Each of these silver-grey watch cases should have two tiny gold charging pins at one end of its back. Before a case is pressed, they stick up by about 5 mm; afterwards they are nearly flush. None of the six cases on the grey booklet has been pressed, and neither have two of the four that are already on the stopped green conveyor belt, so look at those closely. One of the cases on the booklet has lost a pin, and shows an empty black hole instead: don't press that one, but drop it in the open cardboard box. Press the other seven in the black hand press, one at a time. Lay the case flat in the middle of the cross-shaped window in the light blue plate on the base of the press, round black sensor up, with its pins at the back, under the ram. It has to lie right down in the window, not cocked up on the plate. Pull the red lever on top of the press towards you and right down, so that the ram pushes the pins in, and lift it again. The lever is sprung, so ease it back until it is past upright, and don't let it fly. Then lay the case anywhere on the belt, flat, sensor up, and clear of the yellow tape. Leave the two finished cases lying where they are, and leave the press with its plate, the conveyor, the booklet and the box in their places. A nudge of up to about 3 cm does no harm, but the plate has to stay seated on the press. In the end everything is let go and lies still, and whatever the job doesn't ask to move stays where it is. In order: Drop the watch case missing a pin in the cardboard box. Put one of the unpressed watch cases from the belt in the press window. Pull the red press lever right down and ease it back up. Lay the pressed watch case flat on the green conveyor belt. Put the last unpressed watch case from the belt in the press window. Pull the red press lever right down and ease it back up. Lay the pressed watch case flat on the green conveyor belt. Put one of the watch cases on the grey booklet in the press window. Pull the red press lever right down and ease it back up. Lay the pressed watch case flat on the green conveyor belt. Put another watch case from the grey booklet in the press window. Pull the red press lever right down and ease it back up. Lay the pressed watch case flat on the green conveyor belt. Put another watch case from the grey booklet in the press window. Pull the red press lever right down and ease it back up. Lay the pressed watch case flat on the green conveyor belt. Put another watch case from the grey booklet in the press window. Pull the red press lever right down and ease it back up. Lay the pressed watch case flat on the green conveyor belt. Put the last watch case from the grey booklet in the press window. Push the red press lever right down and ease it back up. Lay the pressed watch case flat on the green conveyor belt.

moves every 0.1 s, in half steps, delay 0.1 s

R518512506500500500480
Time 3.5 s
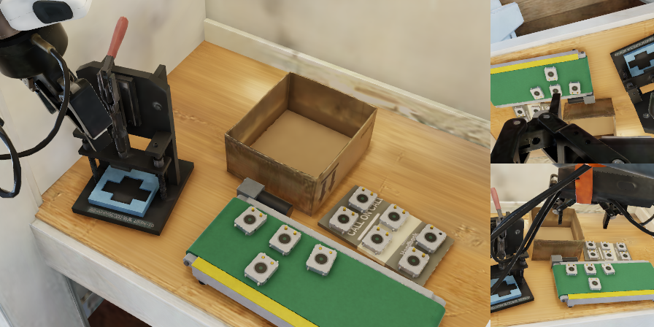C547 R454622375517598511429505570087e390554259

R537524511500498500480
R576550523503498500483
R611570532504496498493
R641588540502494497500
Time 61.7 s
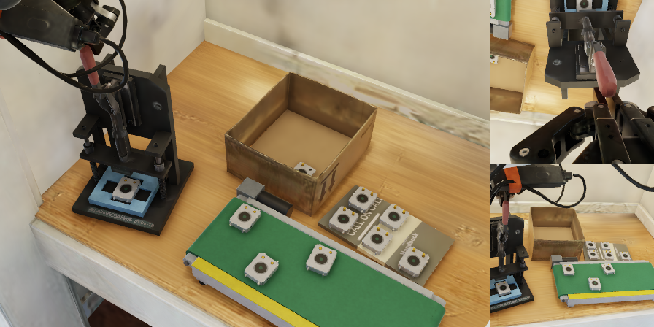C547 R445635433510594531405500531009e412555297

R526500588493496502500
R522506573492498501500
R515506552492498501500
R510504533491498498500
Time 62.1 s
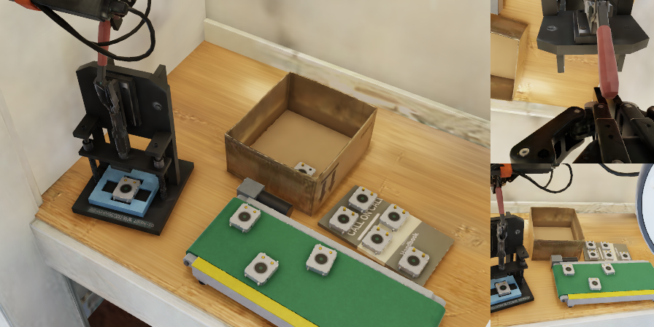C547 R450636449509594532404499529009e419561310

R503494512491500498540
R498482496491500498540
R491474475493500500540
R485464461494498498540
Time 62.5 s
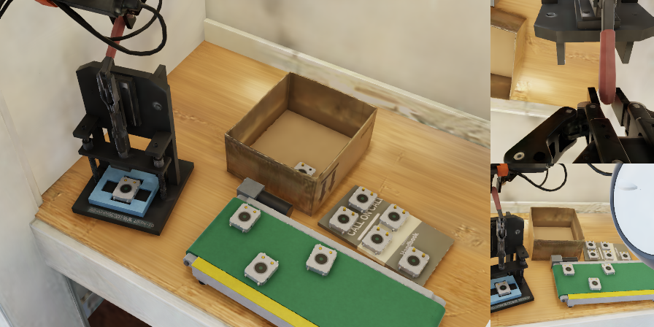C547 R451639452508595530404499529030e421564315

R477470442497498498540
R470480421498498499540
R456502383498498499533
R447520356500498500524
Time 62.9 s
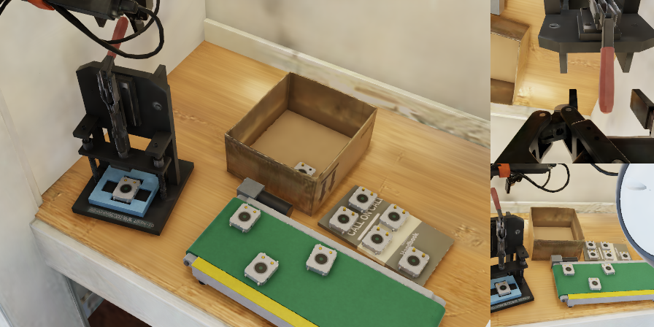C547 R451639448509596528404500529062e420562312

R443544345502498501515
R444564343504498501506
R451592367
R461616390
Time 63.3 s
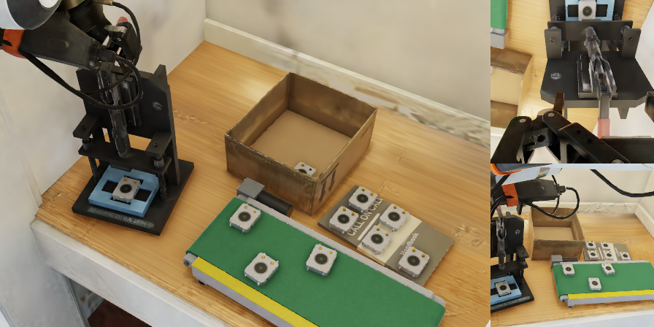C547 R444652429510596526404501530081e415557302

R473634424
R484644452
R494648475
R500652493
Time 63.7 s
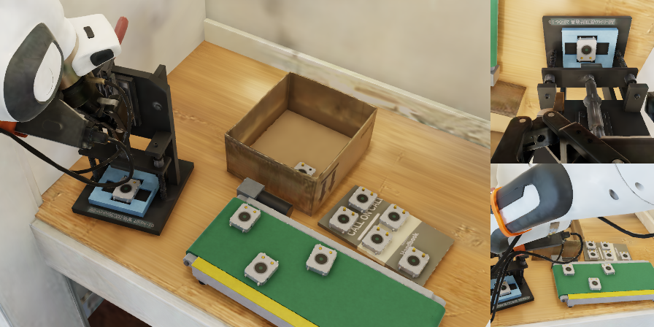C547 R441672421508596527404500528081e415557302

R505644506
R508636516
R507610523
R507586530
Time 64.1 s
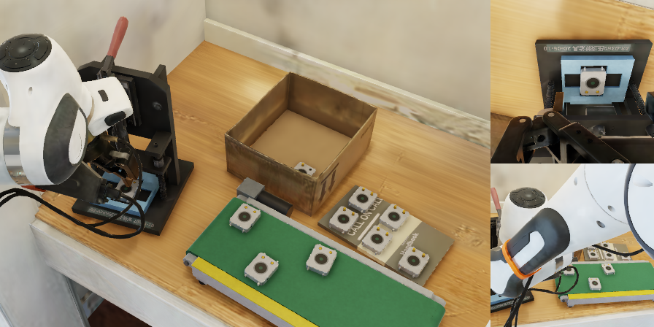C547 R441699419507596527404499528081e422564315

R507554533
R509530534
R508504529504502495500
R507488523504502495500
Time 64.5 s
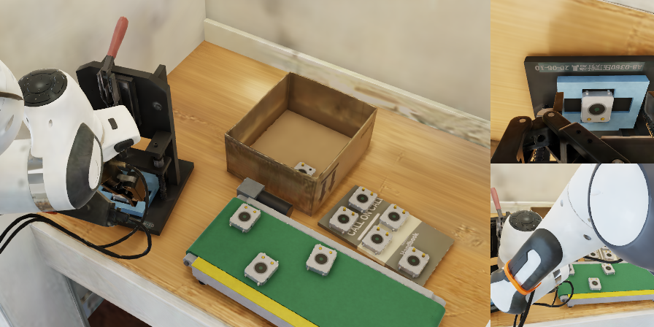C547 R441710421507596527404499529081e425570322

R508478519504500495500
R507474513504500495500
R509476512504500495500
R507476510
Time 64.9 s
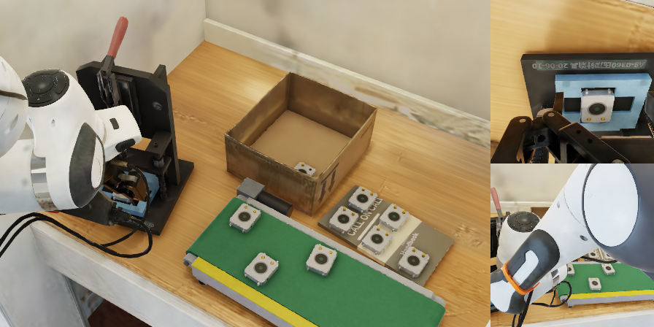C547 R442710423507596527404499529081e425571324

R505478506
R502482504
R501486498
R501490496
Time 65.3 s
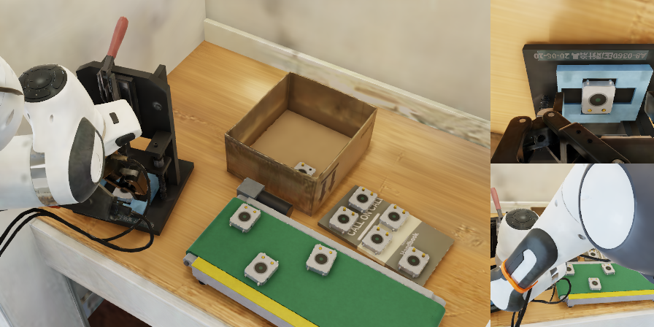C547 R442708424509596528404500529081e424571324

R500496493
R499500492
R497504490
R497504490
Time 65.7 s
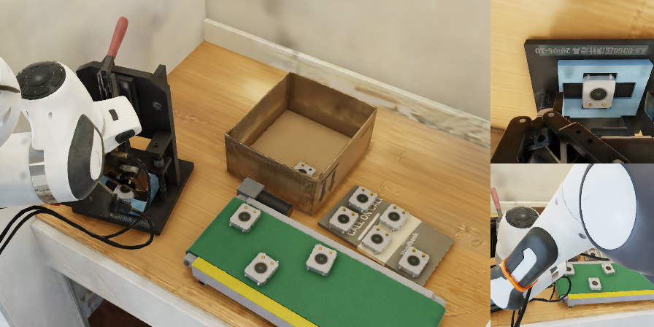C547 R443707425509595529404500529081e424570323

R498502493
R498500496
hold
R503498512
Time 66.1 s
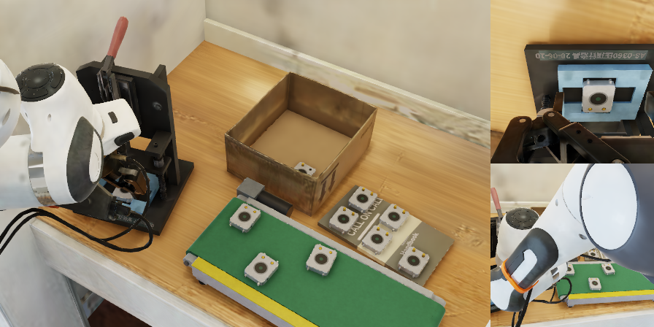C547 R442708424509595528404500529081e424570323

R506498528
R509504534503500500500
R510510540
R507522533
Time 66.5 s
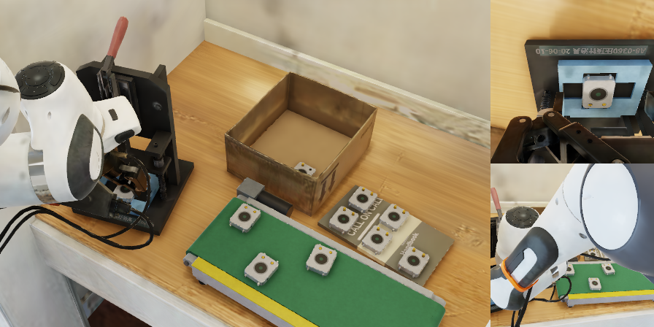C547 R443706425509595529404500529081e424570323

R505534529
R505542524
R503544525
R505542526
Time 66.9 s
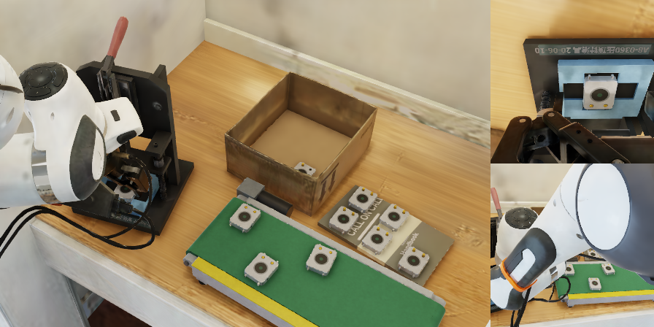C547 R443709425509595529404500529081e424572325

R505540526
R505532526
R505524526
R505518526
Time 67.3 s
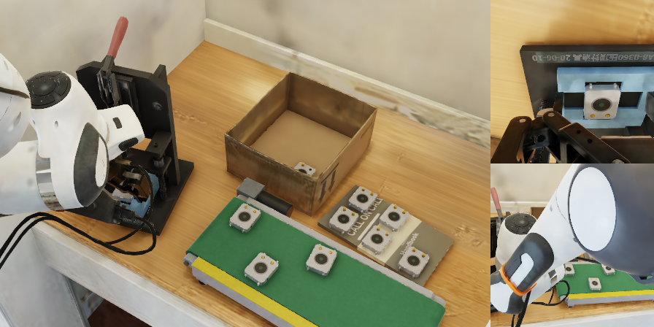C547 R443712426509595529404500529081e424574327

R505514526
R504514521
R502512514
R501508508
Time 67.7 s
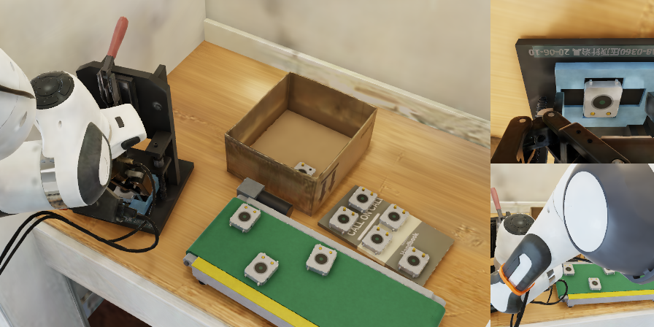C547 R444714428509595529404500529081e425575329

hold
hold
R500496497
R499496494
